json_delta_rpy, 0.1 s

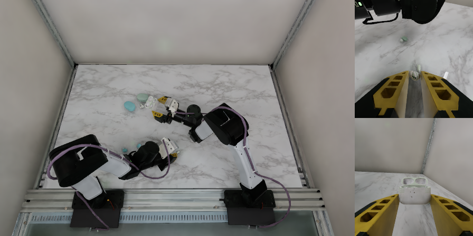R 386 83 115, 40 91 8, 89 -41 19, 58. L 194 4 37, 46 -70 -54, -83 -55 0, 22. Camera -164 1 956, 50 -1 -86, -1 -100 1

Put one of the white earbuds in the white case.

{"right": {"grip": 0.50}, "left": {"position": {"x": 1.0, "y": 3.9, "z": 3.1}, "rotation": {"roll": 1.2, "pitch": -0.3, "yaw": -1.2}, "grip": 0.20}}
